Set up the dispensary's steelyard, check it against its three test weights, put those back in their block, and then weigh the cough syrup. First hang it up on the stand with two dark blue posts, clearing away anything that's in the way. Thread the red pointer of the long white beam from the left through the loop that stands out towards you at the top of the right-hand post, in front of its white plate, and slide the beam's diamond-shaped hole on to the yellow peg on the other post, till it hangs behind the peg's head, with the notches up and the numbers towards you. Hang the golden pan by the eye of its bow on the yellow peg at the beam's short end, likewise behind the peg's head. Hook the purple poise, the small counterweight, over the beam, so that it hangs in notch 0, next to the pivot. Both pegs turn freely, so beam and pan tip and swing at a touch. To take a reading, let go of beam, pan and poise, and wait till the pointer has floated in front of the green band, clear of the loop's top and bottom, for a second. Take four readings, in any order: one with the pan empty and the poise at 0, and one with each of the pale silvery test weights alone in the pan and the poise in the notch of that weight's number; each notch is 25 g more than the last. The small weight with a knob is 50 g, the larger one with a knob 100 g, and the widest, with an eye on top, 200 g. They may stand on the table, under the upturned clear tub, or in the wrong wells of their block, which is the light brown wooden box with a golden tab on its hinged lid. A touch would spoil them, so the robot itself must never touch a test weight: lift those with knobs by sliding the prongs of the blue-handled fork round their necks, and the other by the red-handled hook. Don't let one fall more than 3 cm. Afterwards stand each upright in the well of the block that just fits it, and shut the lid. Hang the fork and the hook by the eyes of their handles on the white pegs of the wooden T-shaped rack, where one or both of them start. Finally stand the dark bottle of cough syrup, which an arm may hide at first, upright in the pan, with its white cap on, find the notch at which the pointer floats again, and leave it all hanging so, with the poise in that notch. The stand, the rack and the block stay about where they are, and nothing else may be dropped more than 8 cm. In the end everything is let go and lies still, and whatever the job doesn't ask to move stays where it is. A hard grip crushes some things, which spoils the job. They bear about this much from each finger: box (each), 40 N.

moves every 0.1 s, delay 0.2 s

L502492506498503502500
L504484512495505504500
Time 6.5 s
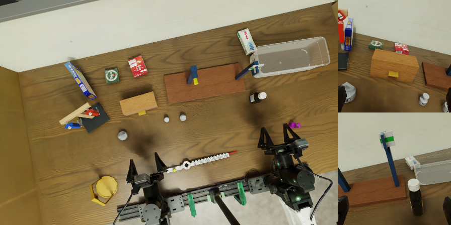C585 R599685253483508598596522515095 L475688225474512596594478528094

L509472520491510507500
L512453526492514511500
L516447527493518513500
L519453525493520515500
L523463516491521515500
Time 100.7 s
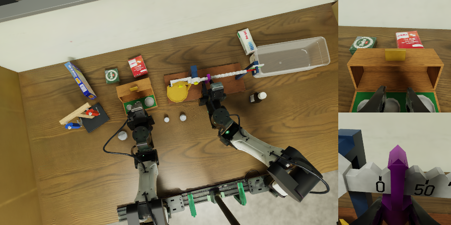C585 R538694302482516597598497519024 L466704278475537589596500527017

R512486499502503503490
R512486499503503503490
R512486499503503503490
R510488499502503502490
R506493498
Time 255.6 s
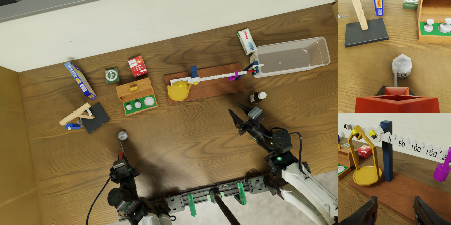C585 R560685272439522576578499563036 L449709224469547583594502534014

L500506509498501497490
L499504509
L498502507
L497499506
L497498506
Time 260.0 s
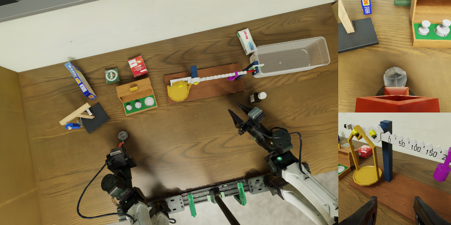C585 R560685272439522576578499563037 L448711233477552582596498528014

L497481502505499505490
L496479501506499506490
L496477501507499506490
L496479501507499506490
L497484501505499505490
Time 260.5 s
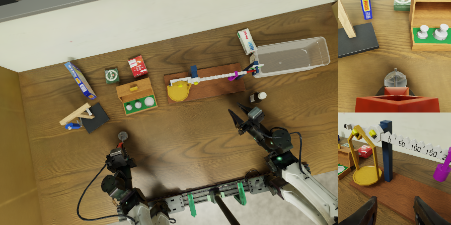C585 R560685272439522576578499563037 L447707234476549584596500528014

L498489500504499503490
L498489500504499503490
L498489500504499503490
L498490500504499503490
L498492500503499502490
L499498499
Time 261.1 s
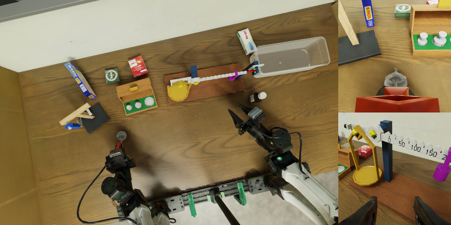C585 R560685272439522576578499563037 L447704234474545586596503528014

L500501498
L500502498
L500502498
L501503499
L501503499
L501502499
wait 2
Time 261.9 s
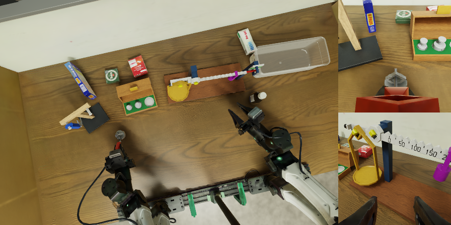C585 R560685272439522576578499563037 L447703234474543586596503528014

hold
L499494500502500502490
L499487500503500504490
L504481502504500504490
L508479505504501504490
L516478508
L523476511500502500490
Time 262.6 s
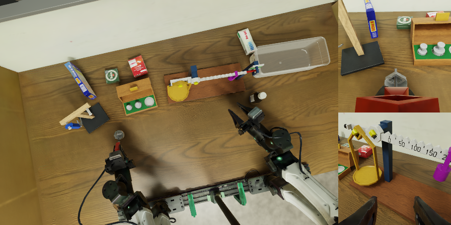C585 R560685272439522576578499563037 L448698234472538588596506529014

L528467516
L527455521503500501490
L526444524506499502490
L526442524506498502490
L526450522505497501490
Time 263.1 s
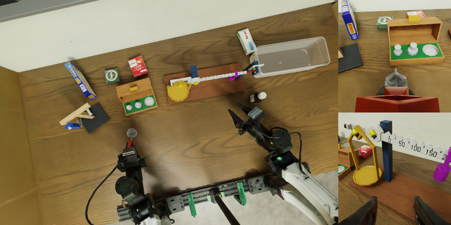C585 R560685272439522576578499563037 L464692239480543588598503520014

L525457521505496501490
L517466517504495501490
L518471517504495500490
L522476519503495500490
L521479518502496500490
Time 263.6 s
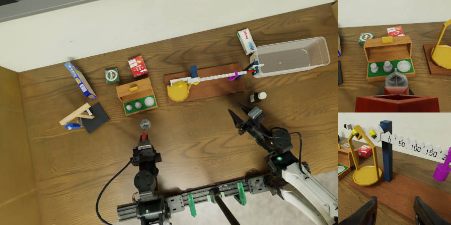C585 R560685272439522576578499563037 L478681246484541590599503516014

L522483519502496500490
L525485521503496500490
L522487520503496500490
L523490520504496499490
L525492522505497499490
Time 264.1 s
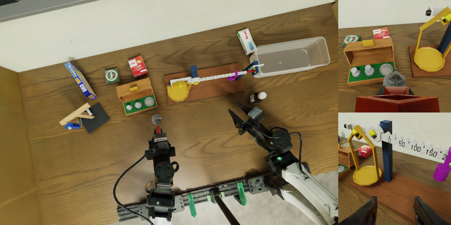C585 R560685272439522576578499563037 L492682251488543589599502513014

L523494521504497500490
L524498520503496500490
L527499522504497499490
L523496521504497499490
L523498523503497499490
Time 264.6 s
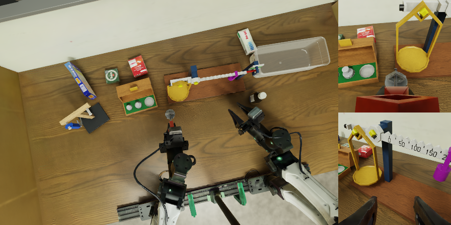C585 R560685272439522576578499563037 L505687257491543590600501510014

L525498527504497499490
L517496534504496500490
L506495538503496500490
L498491541504496500490
L495489543504496501490
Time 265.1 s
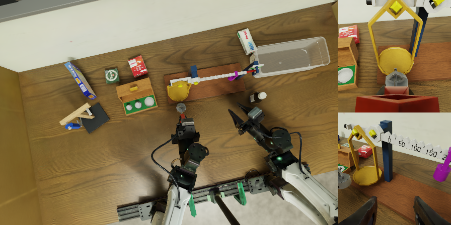C585 R560685272439522576578499563037 L514692265492543590600500508014

L494492541502497501490
L496494537
L498494529
L499497524500500501490
L499499521
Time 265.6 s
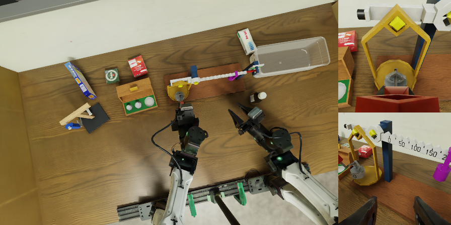C585 R560685272439522576578499563037 L512693277490543590599499512014

L499500519499500501490
L499500516
L499498516499500501490
L499498515
L498499515499499501490
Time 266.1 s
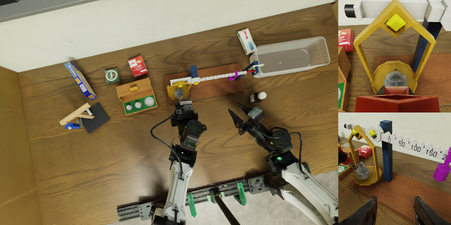C585 R560685272439522576578499563037 L513696281491546588599498511014

L498501515498499502490
L498499515
L498496513
L498496511
L498496510
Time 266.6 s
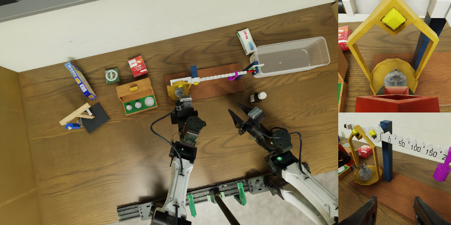C585 R560685272439522576578499563037 L513697282491548587599499511014

L498496510
L498496510
L498497508
L497497505
L498497502
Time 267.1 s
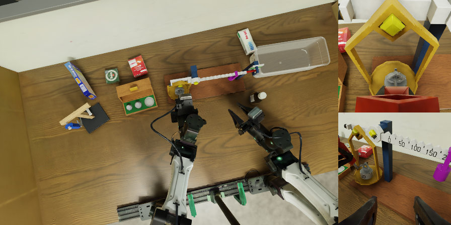C585 R560685272439522576578499563037 L513697284491548587599499511014

L498498501
hold
hold
hold
hold
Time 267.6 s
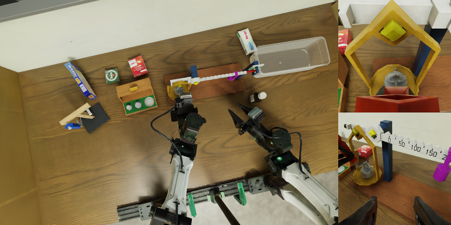C585 R560685272439522576578499563037 L512697285490548587599500511014

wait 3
L500503500
L500506500499500500490
L500509500498500500490
L500510499
L500510498497500500490
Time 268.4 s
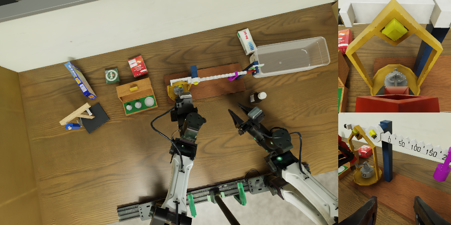C585 R560685272439522576578499563037 L512698285490548587599501512014

L500512497497500500490
L500511497
L500511497
L500511497
L500511497
L500511497
L500511497
L500510497
L500508497
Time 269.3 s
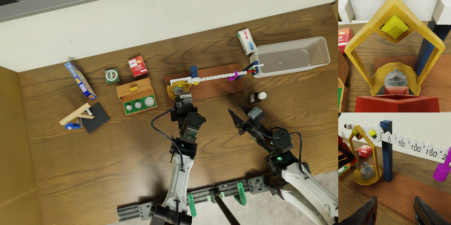C585 R560685272439522576578499563037 L512698285489549587599501512014

L500506497
L501506497
L501506497
L501505497
L501505497
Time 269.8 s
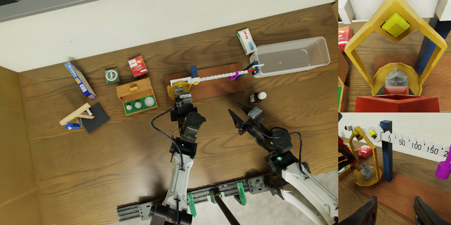C585 R560685272439522576578499563037 L512699285489549586599501512014

L501504497
L501504497
L501504497
L500504497
L500503498
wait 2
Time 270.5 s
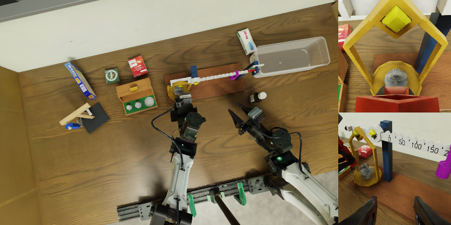C585 R560685272439522576578499563037 L512700285489550586599501512014

hold
L502500499
L503500498
L503499498
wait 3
L501498499
L500498500
L500498500
L500498500
L500498500
L500498500
hold
L500498500
hold
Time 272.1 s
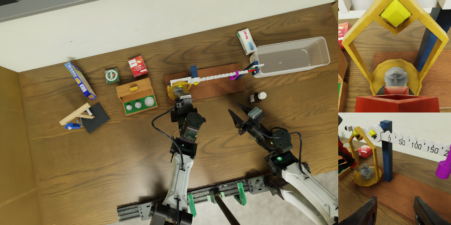C585 R560685272439522576578499563037 L512701284489551586599501512014

L501498497500501500490
L501498494
L501498494
L502494493
L502491493502502500490
L502490494
L501490494
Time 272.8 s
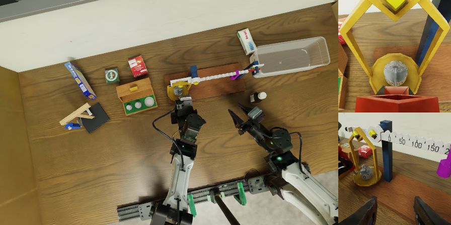C585 R560685272439522576578499563037 L512703281489552585599502511014

L502491494
L502491495
L502490498
L501490500
L500490501
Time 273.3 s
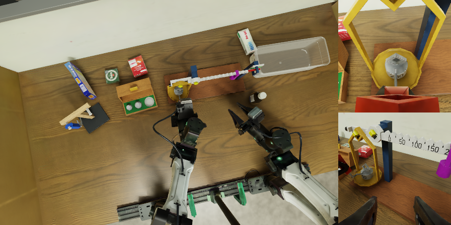C585 R560685272439522576578499563037 L513703279490553584599502510014

L500490501
L500490501
L500491501
L500495501
hold
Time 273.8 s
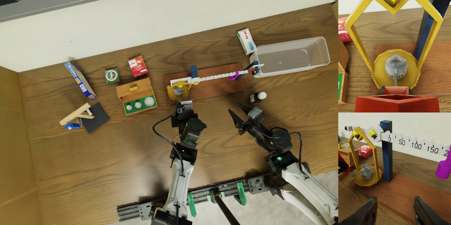C585 R560685272439522576578499563037 L513701279490551585599502510014

hold
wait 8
L501501492
L502501485
L502500487
L504497488
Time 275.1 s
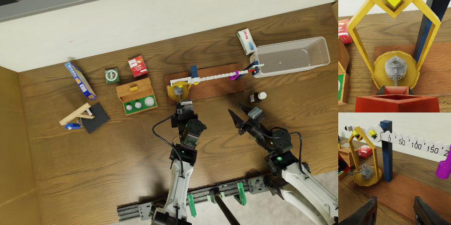C585 R560685272439522576578499563037 L513701277490551585599502510014

L503498488
L503499487
L502499490
L502499492
L502499492
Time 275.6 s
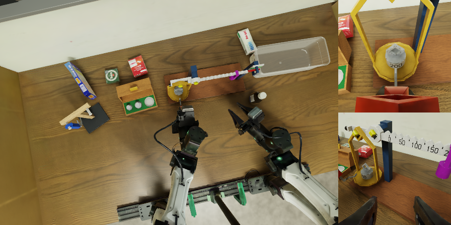C585 R560685272439522576578499563037 L514701272491551586600503509014

L502499491
L502499491
L502499492
L502500495
L501500498
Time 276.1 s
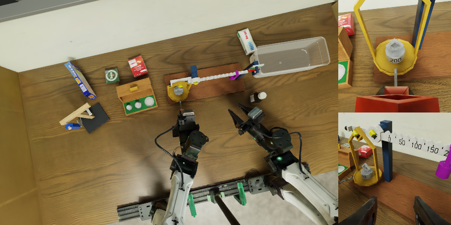C585 R560685272439522576578499563037 L514701268491550586600503509014

hold
hold
hold
hold
hold
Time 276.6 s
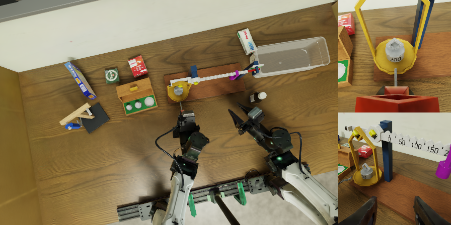C585 R560685272439522576578499563037 L514700268491550586600502510014

hold
hold
hold
hold
hold
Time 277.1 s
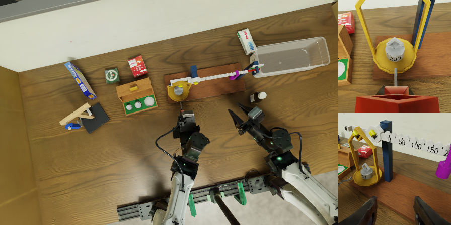C585 R560685272439522576578499563037 L514701268490550586599502510014

hold
hold
hold
hold
hold
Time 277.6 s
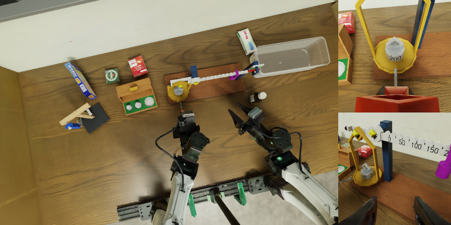C585 R560685272439522576578499563037 L514701268490550586599502510014

hold
hold
hold
hold
hold
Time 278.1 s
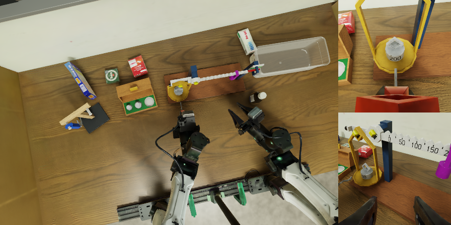C585 R560685272439522576578499563037 L514701268490550586599502510014

L497500508
L495500515501500499490
L496499516
L497499520
L499498521502502499490
L499498521502502499490
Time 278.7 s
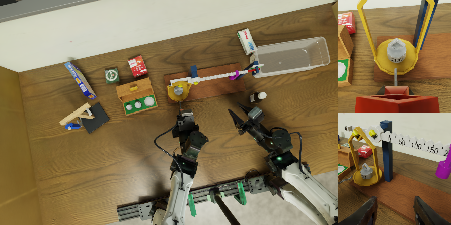C585 R560685272439522576578499563037 L513701269490551586599501511014

L499500519
L500500518502502500490
L501498516
L500499515
L499499517
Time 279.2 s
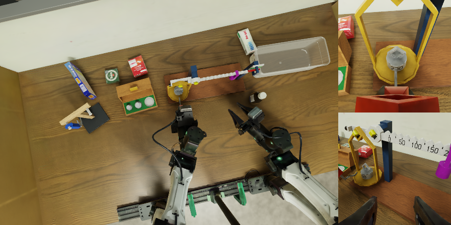C585 R560685272439522576578499563037 L513701274491549587599500510014

L499499516
L499499513
L500499511
L500498511
L500498510
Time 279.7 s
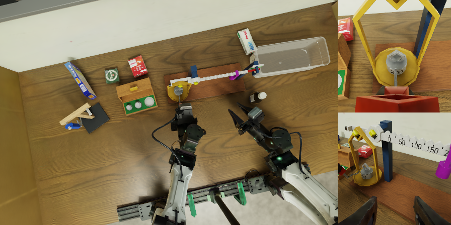C585 R560685272439522576578499563037 L512701275491549587599501510014

L500498510
L500500507
L501501504
L501500502
hold
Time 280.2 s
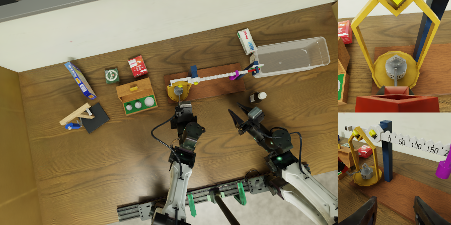C585 R560685272439522576578499563037 L512701277492548587600500509014

hold
hold
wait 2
L499501504
L499501508501499499490
L499501507
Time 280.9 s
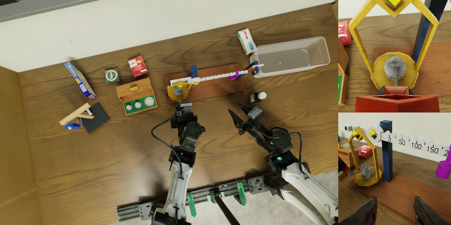C585 R560685272439522576578499563037 L513700278492548587600500509014

L499501506
L500500507
L500500508500499500490
L500501507
L499502507
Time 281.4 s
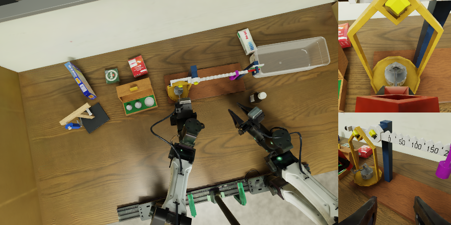C585 R560685272439522576578499563037 L512700282491547588599499510014

L499502506
L499502503
L500503500
L500503499
L500503499
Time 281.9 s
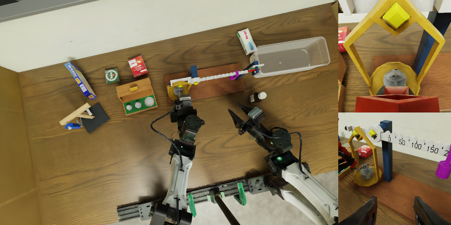C585 R560685272439522576578499563037 L512700284491547588599499511014

L500503499
L500503499
L500502499
hold
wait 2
L500494500501499499490
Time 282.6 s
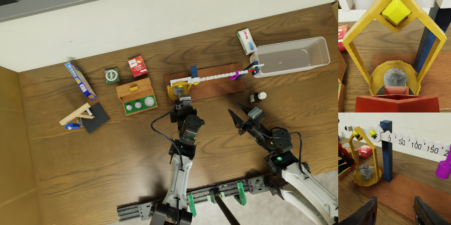C585 R560685272439522576578499563037 L512701284491547588599500511014

L500487500502499499490
L500480500504499499490
L500474501506499498490
L500471500507499497490
L500468500509499497490
L500472500508499497490
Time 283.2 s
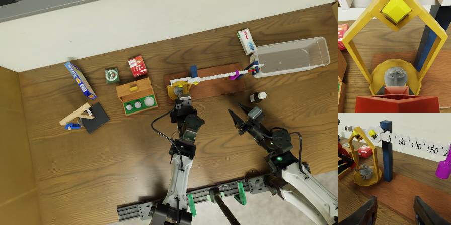C585 R560685272439522576578499563037 L512700284491548587599500511014

L500477500507499497490
L500480499506499498490
L500481499506499498490
L500481499505499498490
L500481499505499498490
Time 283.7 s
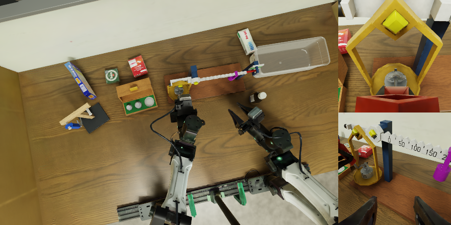C585 R560685272439522576578499563037 L512698284491546588599499511014

L500481499505499498490
L500485499505499498490
L499492499503499499490
L498500499
L498504498
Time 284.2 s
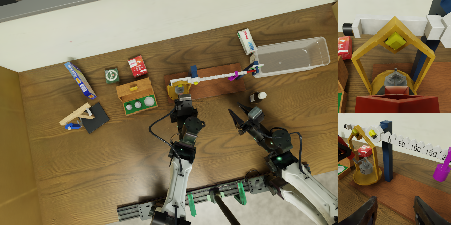C585 R560685272439522576578499563037 L512692284492541591599497511014

L499504498
L499505498
L499504498
L499503499
hold
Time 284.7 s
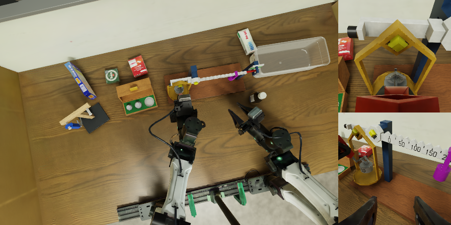C585 R560685272439522576578499563037 L512693284491542590599497512014

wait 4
L500494500501501499490
L501487499503501499490
L503483493504501499490
L505482488505501499490
L505486481505501499490
L506491475504501500490
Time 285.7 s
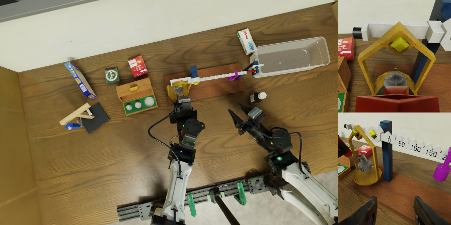C585 R560685272439522576578499563037 L511690282491540591599496512014

L506496471503500500490
L504496471504500500490
L500494472503499500490
L496492473
L484488480
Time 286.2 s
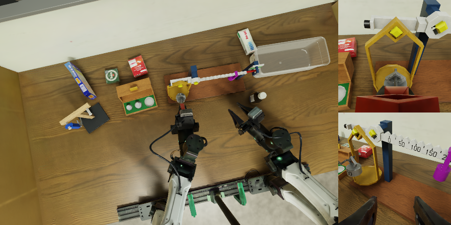C585 R560685272439522576578499563037 L513688270492535593599495510014

L474486486499499501490
L466487494496500502490
L461488499494501502490
L473491503495503502490
L478492507497506501490
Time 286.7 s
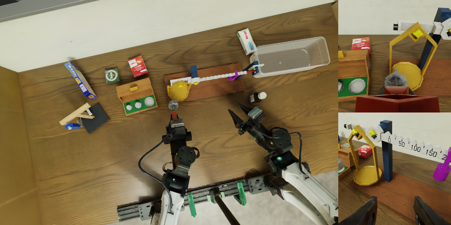C585 R560685272439522576578499563037 L500684263487538591599496516014

L477490509498507501490
L480490509499507501490
L480494510499507501490
L478500511499507501490
L483501511499507501490
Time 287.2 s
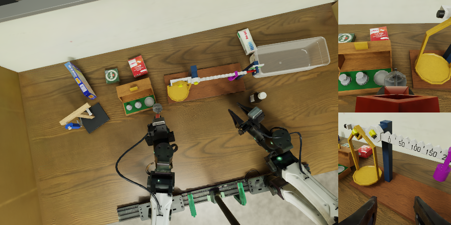C585 R560685272439522576578499563037 L486687262485545588599499517014

L487508515498507501490
L487514518497507501490
L493510517497506501490
L498507522499506501490
L501501527502506501490
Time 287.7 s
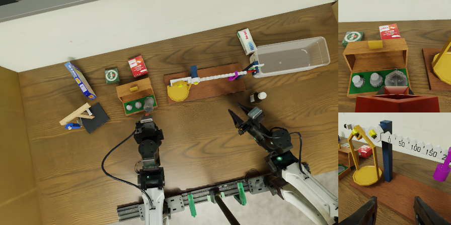C585 R560685272439522576578499563037 L477693264486549586599500516014

L500499527502505500490
L500502522501504500490
L500502519502503500490
L501503517501503500490
L501503514501503500490
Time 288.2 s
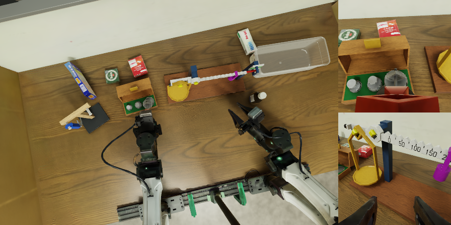C585 R560685272439522576578499563037 L477697269488548587599500514014

L501503513501503500490
L501503512501503500490
L501507510500503500490
L502509509500503500490
L502508507499503500490
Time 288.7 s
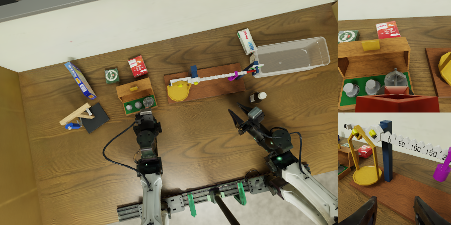C585 R560685272439522576578499563037 L477698271488547587599500514014

L502509505498503500490
L502508504498503500490
L502508504498503500490
L502508504498503500490
L502508504498503500490
L502506504498503500490
